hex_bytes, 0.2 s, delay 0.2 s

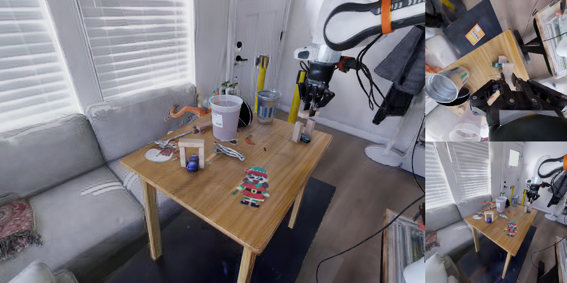R 337 315 706, -1 100 1, 41 1 -91, 24. Camera 433, 0 53 85, 100 -1 0

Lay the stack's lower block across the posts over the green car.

81E7FC83B8087FE7E3FFA
